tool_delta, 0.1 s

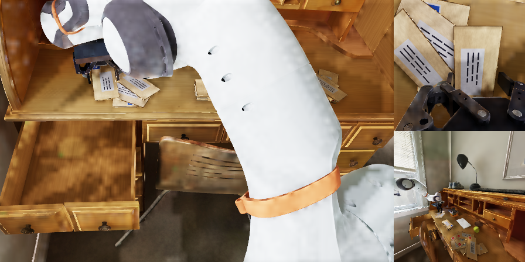R -199 701 766, 4 100 2, -96 4 -27, 79. Camera 713, 9 76 64, 99 -11 0

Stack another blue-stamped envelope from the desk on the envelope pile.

R500500500500500500461
